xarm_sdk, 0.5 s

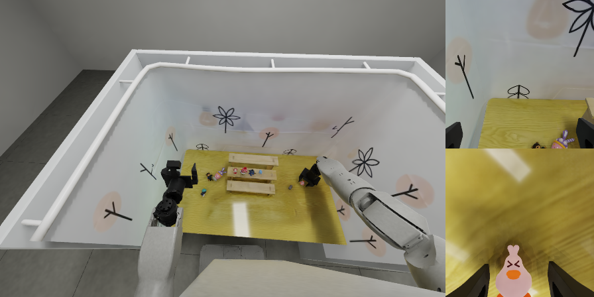R 524 -442 17, -12 11 -99, -68 -73 0, 46. L 452 235 391, 94 -3 -33, -3 -100 1, 89. Base. Head 0 58. Camera 161 62 988, 54 1 -84, 2 -100 -1
right.set_servo_cartesian([524.0, -442.4, 17.0, 179.9, 9.0, -42.9])
right.set_gripper_position(439)
left.set_servo_cartesian([452.2, 234.6, 391.4, 177.6, -70.5, 0.7])
left.set_gripper_position(841)
base.move(0.0, 0.0, 0.0)
head.move(0.0, 58.1)

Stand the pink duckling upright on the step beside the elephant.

right.set_servo_cartesian([524.9, -441.4, 12.8, 180.0, 9.3, -42.6])
right.set_gripper_position(441)
left.set_servo_cartesian([452.3, 234.6, 391.3, 177.5, -70.5, 0.7])
left.set_gripper_position(848)
head.move(0.0, 58.2)
